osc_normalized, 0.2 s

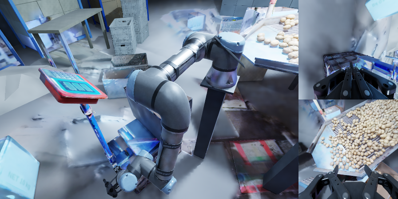R 379 -299 419, 47 1 -88, 4 -100 1, 88. L -561 594 -447, 19 54 -82, 18 80 57, 0. Camera -751 167 503, 60 45 -66, 54 -84 -8

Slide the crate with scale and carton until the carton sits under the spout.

[0.000, 0.000, 0.000, 0.000, 0.000, 0.000, -1.00, 0.001, -0.001, -0.002, 0.000, 0.000, 0.000, 1.00]
